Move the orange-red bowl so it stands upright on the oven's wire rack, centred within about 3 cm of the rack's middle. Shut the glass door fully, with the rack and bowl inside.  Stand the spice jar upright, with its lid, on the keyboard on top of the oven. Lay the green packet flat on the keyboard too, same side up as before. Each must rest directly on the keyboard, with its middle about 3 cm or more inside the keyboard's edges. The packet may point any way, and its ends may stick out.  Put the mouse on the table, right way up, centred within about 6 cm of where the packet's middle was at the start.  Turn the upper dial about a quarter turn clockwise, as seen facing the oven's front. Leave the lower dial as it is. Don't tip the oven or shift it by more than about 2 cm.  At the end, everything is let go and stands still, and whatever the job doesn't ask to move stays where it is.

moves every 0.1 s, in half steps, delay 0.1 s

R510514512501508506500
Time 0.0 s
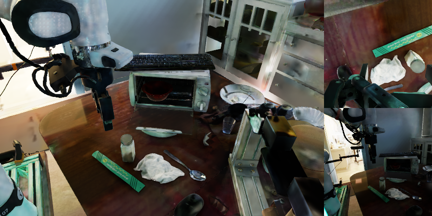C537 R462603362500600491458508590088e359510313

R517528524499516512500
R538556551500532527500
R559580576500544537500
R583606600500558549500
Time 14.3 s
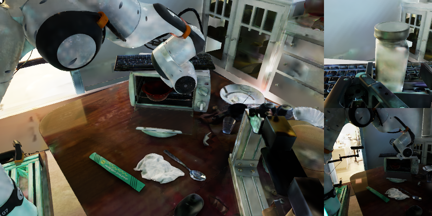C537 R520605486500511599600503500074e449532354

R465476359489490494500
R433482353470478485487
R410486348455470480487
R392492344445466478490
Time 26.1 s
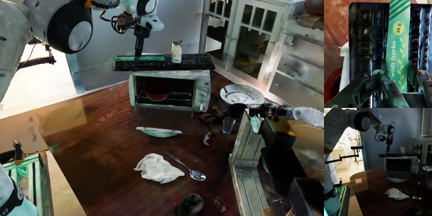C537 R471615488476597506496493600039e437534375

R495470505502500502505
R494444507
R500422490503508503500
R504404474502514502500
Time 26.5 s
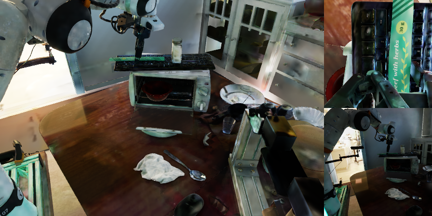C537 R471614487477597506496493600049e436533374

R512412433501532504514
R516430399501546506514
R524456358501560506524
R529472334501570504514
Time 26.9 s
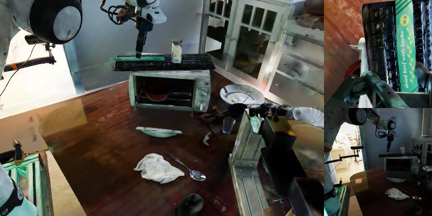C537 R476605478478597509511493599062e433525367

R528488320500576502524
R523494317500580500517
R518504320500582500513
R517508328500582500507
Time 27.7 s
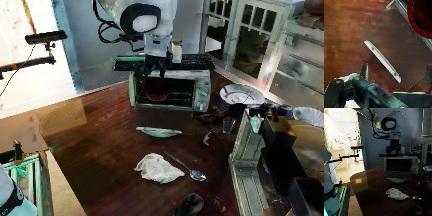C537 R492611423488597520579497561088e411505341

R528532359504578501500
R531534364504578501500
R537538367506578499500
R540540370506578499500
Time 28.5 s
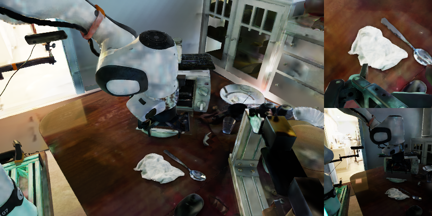C537 R503628371505597522599498484088e402502333

R559560378506578501500
R565566379506576501500
R567574398506568501500
R568578414506560501500
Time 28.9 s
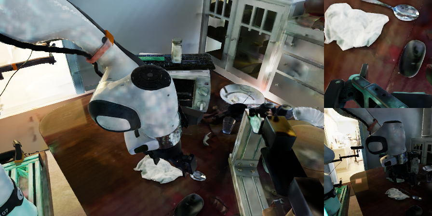C537 R508637347513597518584498446088e407503331

R566590451506546501500
R566598477504534499500
R564590508504520499500
R562580524504512499500
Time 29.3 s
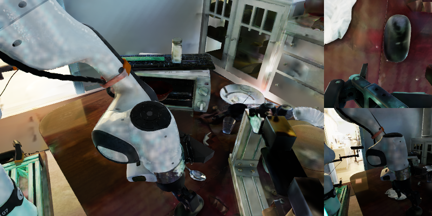C537 R511650334517597514569499428088e419506329

R558550533506506499500
R553526538507502497500
R551508538507500497500
R547498537507498495500
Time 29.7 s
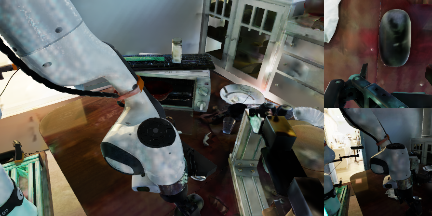C537 R513659333516598513566499425088e428510329

R543496536507498497500
R540498535505498497500
R535500528505496497500
R525502518
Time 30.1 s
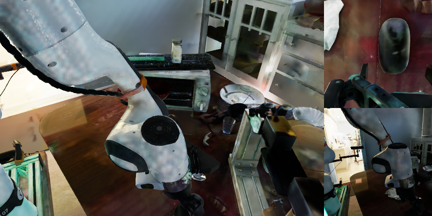C537 R516658336518597515566499425088e429510329

R515502507
R506502499
hold
R497498497
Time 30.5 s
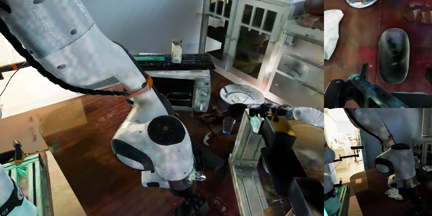C537 R519659338518597516567500425088e432512329

R496496499
R496496501
R496496501
R496496501
R496496501
R496496501
R496496501
R501514504
R508530510
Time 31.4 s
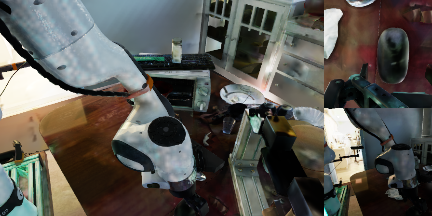C537 R519659338518597516567500426088e432512329

R512546511
R520560510
R525562505498500500493
R526560504498502500493
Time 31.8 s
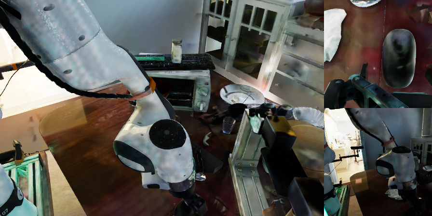C537 R519663340517597517567502426087e435513329

R525546499498502498488
R521530496497502495495
R519518496497500495460
R517512496497500495460
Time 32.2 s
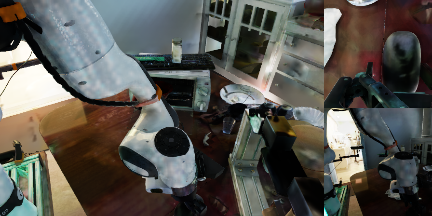C537 R520668340516597518567503426073e439517329

R515510495497500495460
R513512497497502497460
R509512496498502498460
R507512497498502498460
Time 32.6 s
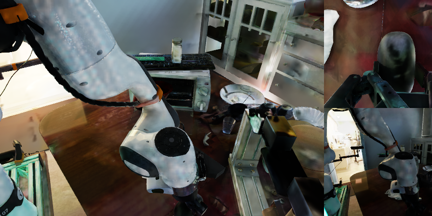C537 R521668340517597517567501426057e440517329

R499492496498500500460
R489470496
R470436496500496502490
R453402498500492502490
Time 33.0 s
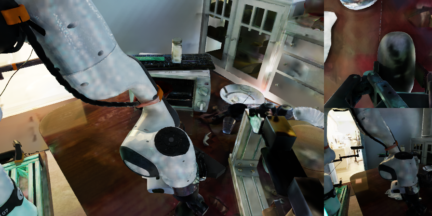C537 R522667340518597517567500426057e439516329

R423390514500476502490
R397388531500462502490
R365414557500442502490
R342438577498426502490
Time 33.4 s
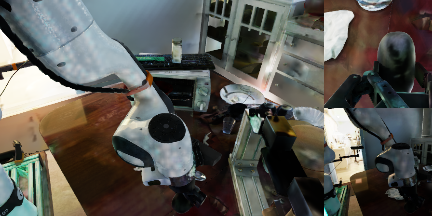C537 R517657342517597519575500434057e429511330

R329460590498416502490
R326470596500410502490
R326472594500408502490
R331472593500406502490
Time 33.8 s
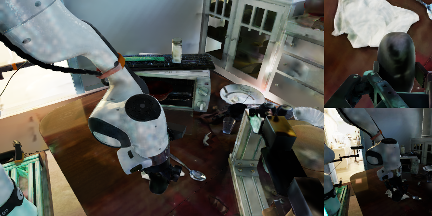C537 R497653357507597523596500471057e416505333

R338474586500410500490
R343478583500414500490
R365490565500428500490
R383504551500440500490
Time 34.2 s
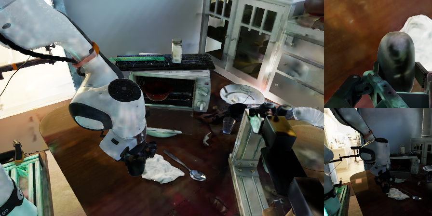C537 R476652372496597523598500517057e405503336

R412528530500460502490
R433548516502474502490
R456562505500486502490
R469572500500494502490
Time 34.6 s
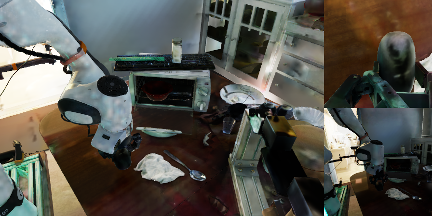C537 R464656378491597523592500538057e403503338

R480564496
R486554497
R493540503
R499532506
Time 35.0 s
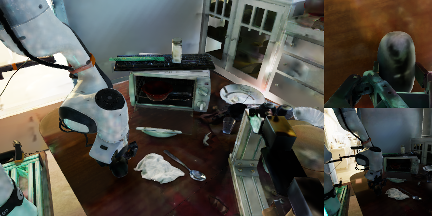C537 R461665377490597522592501539057e413505341

R499520506
R499510506
R497504503
R495504503
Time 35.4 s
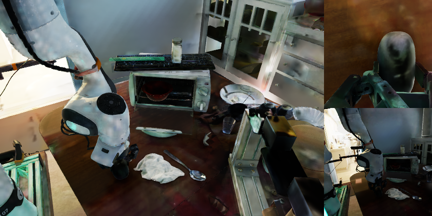C537 R462668378490597523592500539057e417507342

R495504503
R495504503
R496504501
R496504501
R496504499
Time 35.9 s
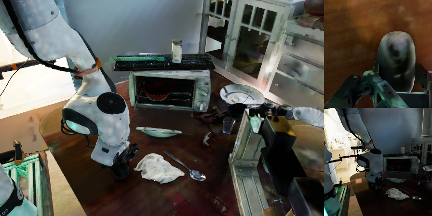C537 R462668378490597522592500540057e417507342

R496504499
R497506497
R497506497
R497504497
R497506497500500502521
R497506497500500502521
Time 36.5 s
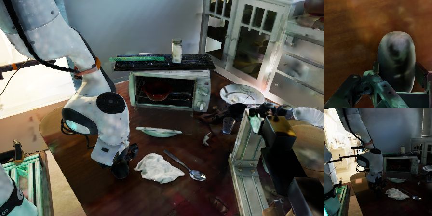C537 R462668379490597522592500540057e417507342

R497506497500500502521
R498502498500500500514
R508474493500500498505
R512448490
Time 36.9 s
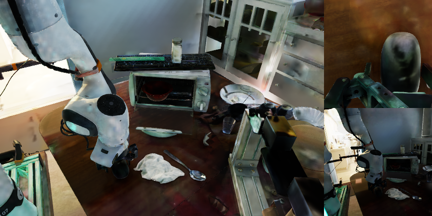C537 R460669378489597522592502540078e418507343

R516414493508504502500
R513384497517510506500
R513378515534520513500
R514386530545526520500
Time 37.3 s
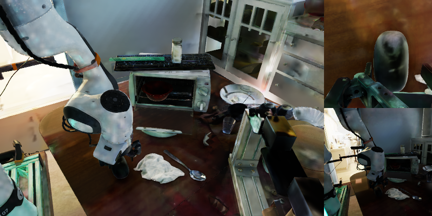C537 R464662379488596527592501538077e412505340

R515410546556532524506
R518434559564534526506
R522452570567534523508
R526462577570534519500
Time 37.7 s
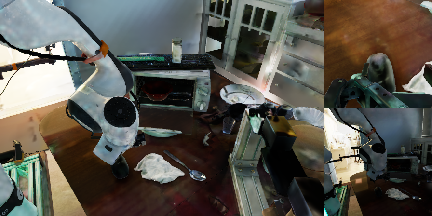C537 R466650386485583554597503522084e407503335

R532468589571536513500
R537470596570538509500
R540472601569538501500
R543470605569540494500
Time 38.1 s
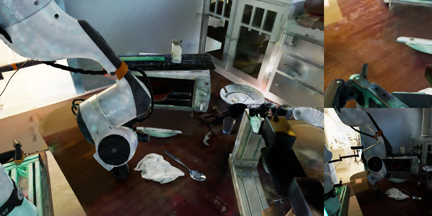C537 R470646399495559581600505503087e415505336

R543468603566540490500
R543470603563540485500
R534472587550532486500
R526476571539524488500
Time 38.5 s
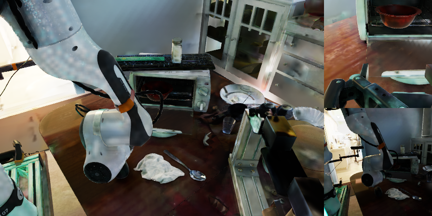C537 R477643414518531594598501481087e427511339

R517476547526514493500
R510474531519506496500
R504470519513502497500
R501466515511500496500
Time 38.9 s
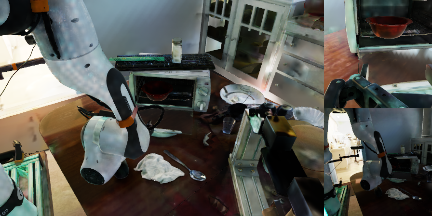C537 R479645419527521594596501473087e435515342

R499466512511498496500
R497466514511498498500
R496472509509498498500
R497478503
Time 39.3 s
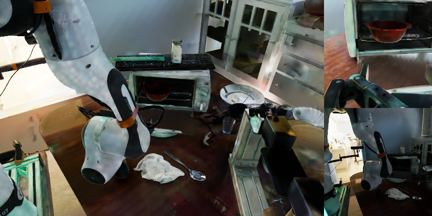C537 R480643421527518595596500473087e435516342

R498484498
R499488494
R497492493
R495494495
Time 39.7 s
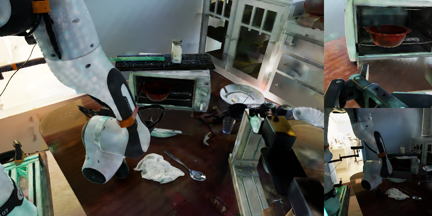C537 R480641421527515595596500473087e435515342

R491498496
R490500498
R492500498
hold
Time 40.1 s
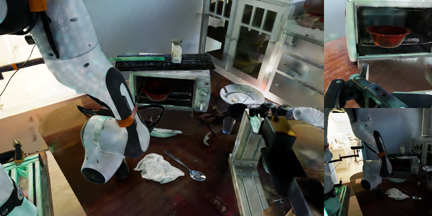C537 R480640421527515595596500473087e434515342

hold
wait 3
R509506522498500502500
R517514545495500503500
R531526582493500505500
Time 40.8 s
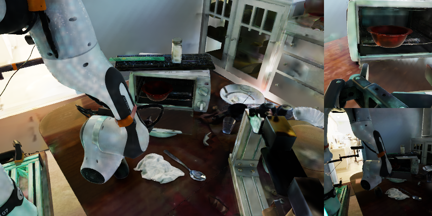C537 R479640421526515595596500474087e434515342

R543540616489500506500
R549550633487498505500
R548556639489498506500
R548554631490500506500
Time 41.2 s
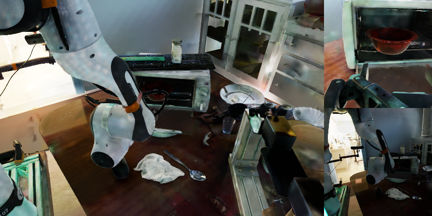C537 R483640435525518595597499475087e435516346

R548552619492502507500
R547546606492504507500
R546542600495504505500
R542538589495504505500
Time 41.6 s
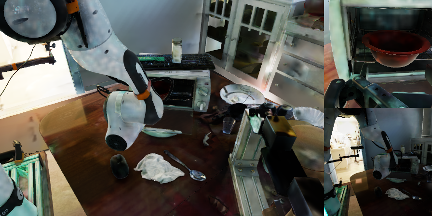C537 R488642451523520595597500476087e439521353

R540536580495504505500
R540536572495504505500
R538534570495504505500
R536534569495504505500
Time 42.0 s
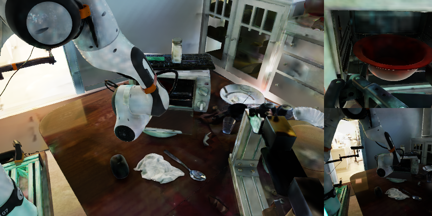C537 R493643460523520595597500477087e442525356

R536534571495504505500
R535534573495504503500
R535534573495504503500
R535534573495504505500
